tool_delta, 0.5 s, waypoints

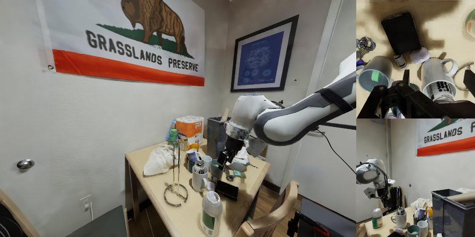R 235 327 443, -11 98 14, -79 0 -62, 79. Camera 533, 0 21 98, 100 -1 0

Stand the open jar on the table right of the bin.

R550645488495492481499
